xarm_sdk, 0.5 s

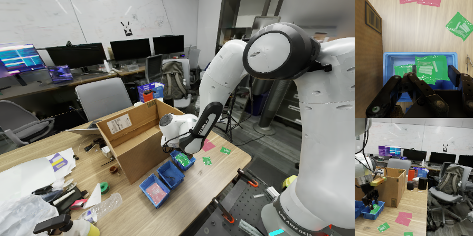R 494 61 75, -1 -33 -95, -100 -4 3, 55. Camera 99 395 738, 65 -47 -59, -62 -79 -5
arm.set_servo_cartesian([494.2, 60.6, 74.6, 178.3, -19.0, -87.0])
arm.set_gripper_position(577)

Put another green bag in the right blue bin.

arm.set_servo_cartesian([502.0, 76.7, 51.8, 179.8, -17.6, -87.0])
arm.set_gripper_position(175)
